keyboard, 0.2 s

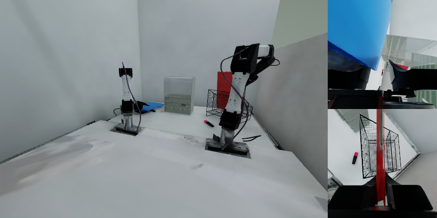R 550 113 930, -29 63 72, 87 -14 48, 11. L -153 355 1186, 68 26 69, 18 -97 19, 50. Camera 399, 0 29 96, 100 0 0

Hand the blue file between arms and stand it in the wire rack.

R> d1 f4 w2 k1 x11
